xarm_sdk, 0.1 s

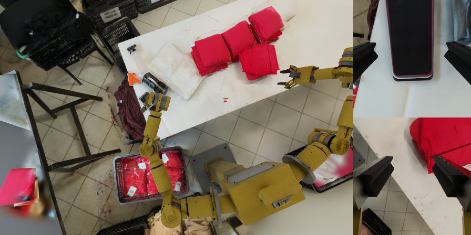R 447 -422 250, 34 8 -94, 80 -54 25, 57. L 643 351 53, 19 6 -98, 33 -95 0, 90. Camera 281 304 1378, 16 -6 -99, -38 -93 -1
right.set_servo_cartesian([447.4, -422.2, 249.7, 165.2, -14.7, 59.9])
right.set_gripper_position(537)
left.set_servo_cartesian([643.0, 350.8, 53.2, 179.8, -11.3, 19.1])
left.set_gripper_position(837)

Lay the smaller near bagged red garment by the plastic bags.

right.set_gripper_position(558)
left.set_servo_cartesian([603.5, 360.7, 75.9, 175.1, -8.5, 13.6])
left.set_gripper_position(755)
